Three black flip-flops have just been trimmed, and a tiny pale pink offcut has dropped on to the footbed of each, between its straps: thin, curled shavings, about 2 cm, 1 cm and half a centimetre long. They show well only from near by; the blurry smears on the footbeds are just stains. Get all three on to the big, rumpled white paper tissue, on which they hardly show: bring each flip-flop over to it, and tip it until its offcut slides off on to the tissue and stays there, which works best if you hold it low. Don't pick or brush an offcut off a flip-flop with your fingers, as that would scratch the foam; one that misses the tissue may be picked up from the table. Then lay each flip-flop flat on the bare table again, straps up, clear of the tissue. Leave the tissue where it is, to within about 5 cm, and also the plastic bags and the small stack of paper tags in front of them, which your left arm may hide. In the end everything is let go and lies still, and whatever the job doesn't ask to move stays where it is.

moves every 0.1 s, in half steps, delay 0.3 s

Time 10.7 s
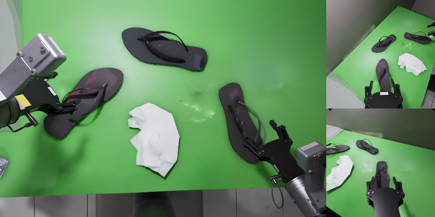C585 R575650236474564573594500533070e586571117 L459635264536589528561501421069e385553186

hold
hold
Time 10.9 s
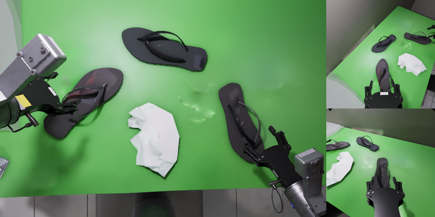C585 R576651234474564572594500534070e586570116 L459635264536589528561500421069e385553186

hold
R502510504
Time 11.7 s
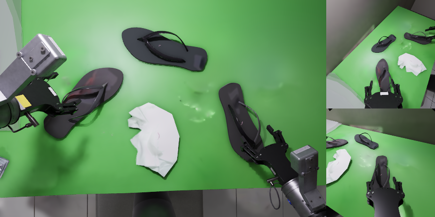C585 R576658236474564572594500534070e586574119 L459635264536589528561500421069e385553186

R496512508
R498504506500500500460
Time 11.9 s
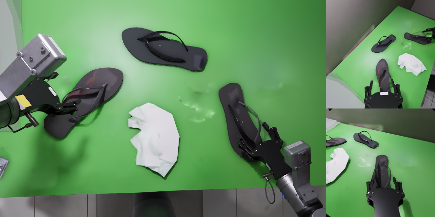C585 R576661238474564572594500534070e586577121 L460635264536589528561500421069e385553186

R500502504500500500460
R500500502500500500460
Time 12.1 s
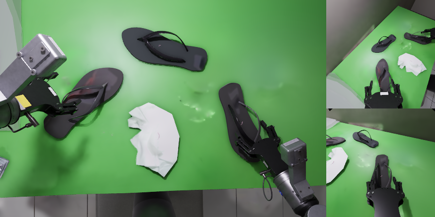C585 R575662238474564572594500534070e586578122 L460635264536589528561500421069e385553186

R500500502500500500460
R500500502500500500460
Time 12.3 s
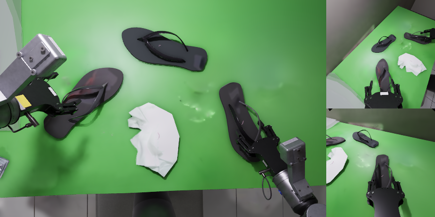C585 R575662239474564572594500534060e586578122 L460635264536589528561500421069e385553186

hold
hold
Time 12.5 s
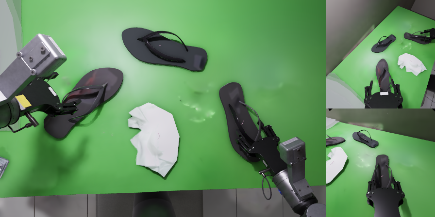C585 R575662239474564572594500534060e586578122 L460635264536589528561500421069e385553186

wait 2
R498488500
R496476500500498500490
R474458501502482500490
R454448500502468500490
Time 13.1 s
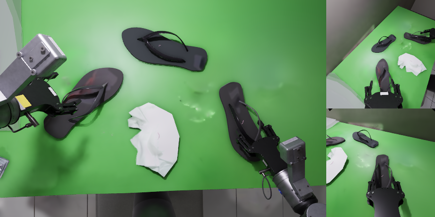C585 R575662239474564572594500534059e586578122 L460635264536589528561500421069e385553186

R436456501502454498490
R424470500502444496490
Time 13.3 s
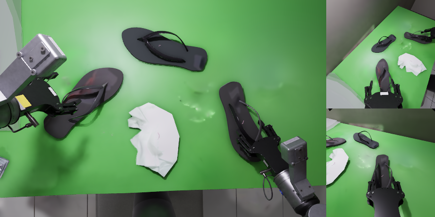C585 R573658239470564571592501539059e589576122 L460635264536589528561500421069e385553186

R416476502504440494490
R416478504506440494490
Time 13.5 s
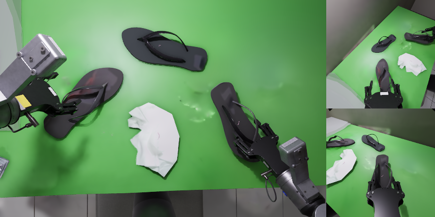C585 R567654238460564565585500553059e594575124 L460635264536589528561500421069e385553186

R414478504508442496490
R416478506510442495490
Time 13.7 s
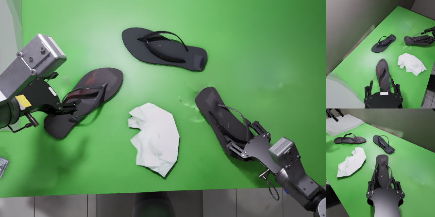C585 R558652238448565555572498569059e600575129 L460635264536589528561500421069e385553186

R418480506512442493490
R420482508514442493490
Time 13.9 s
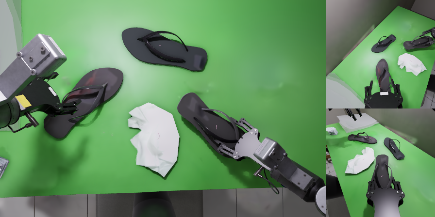C585 R549650238438565545556496583059e606577136 L460635264536589528561500421069e385553186

R418484506516442495490
R420486508516442497490
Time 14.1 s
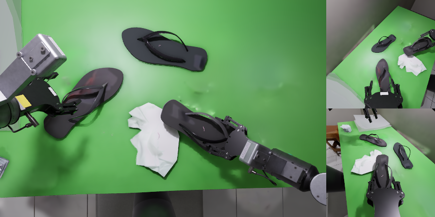C585 R541649238432565533537492593059e610579144 L460635264536589528561500421069e385553186

R422490508518446499490
R425494512520448499490
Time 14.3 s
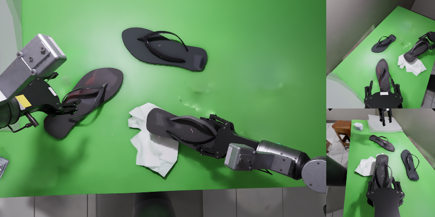C585 R535648237428565524521488597059e611581151 L460635264536589528561500421069e385553186

R432496507516456501490
R444496511514466503490
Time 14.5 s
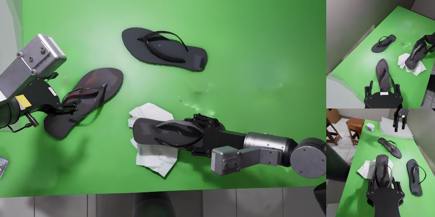C585 R525647237425565509496481598059e610585162 L460635264536589528561500421069e385553186

R462498506508478502490
R474498503504486502490e500500536
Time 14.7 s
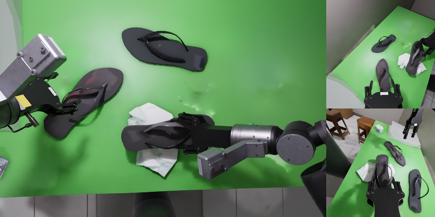C585 R518647238424565500479476595059e608589169 L460635264536589528561500421069e385553186

R488498503504492502490e507494524
hold
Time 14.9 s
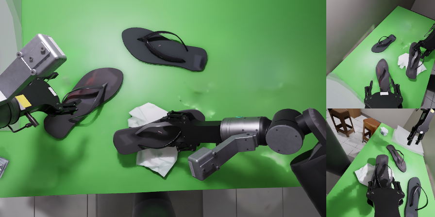C585 R515648238424565496472473592059e606590174 L460635264536589528561500421069e385553186

hold
hold
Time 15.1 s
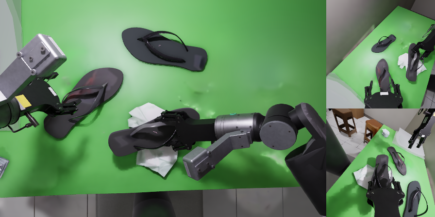C585 R513647238424564494469471591059e606590176 L460635264536589528561500421069e385553186

hold
R484498503
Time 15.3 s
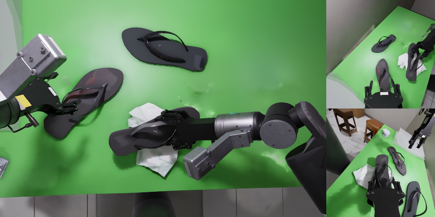C585 R513647238424564494469471590059e606590177 L460635264536589528561500421069e385553186

R470498508
R460496508
R460496508502500502490
R460496508e489506521
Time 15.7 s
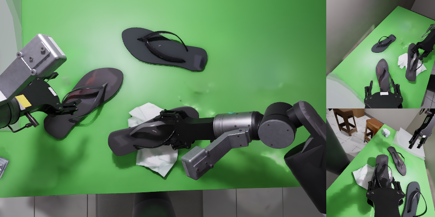C585 R511647239424565494468471590059e605591178 L460635264536589528561500421069e385553186

R460494510e489504525
R455494512504500500490
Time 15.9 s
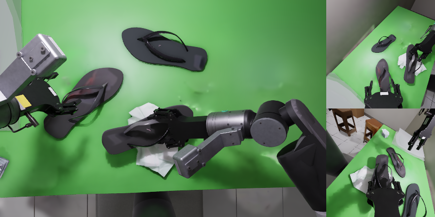C585 R507647240424565495468470590059e603592179 L460635264536589528561500421069e385553186

R445494515
R433492513502500504490
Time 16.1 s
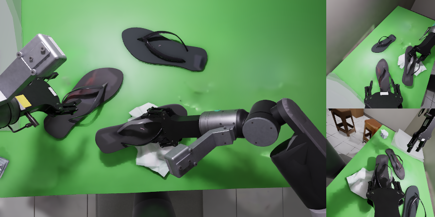C585 R504647240424564495469470590059e602593181 L460635264536589528561500421069e385553186

R427492518504500504490
R423492518
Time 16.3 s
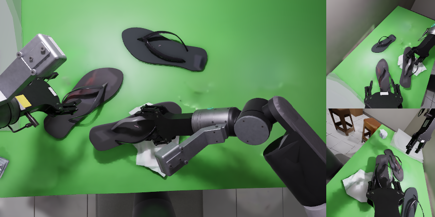C585 R498647242424565496469469590059e599594183 L460635264536589528561500421069e385553186

R423492518504498502490
R423490520
